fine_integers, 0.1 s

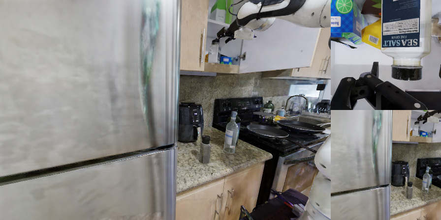R 640 -106 800, 93 -7 -35, 7 100 -1, 88. Camera -61 617 484, 91 -37 -21, -38 -93 0
64008,-10592,79993,619,19299,-521,8820

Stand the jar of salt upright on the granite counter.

68148,-10427,80677,593,19179,-412,8820
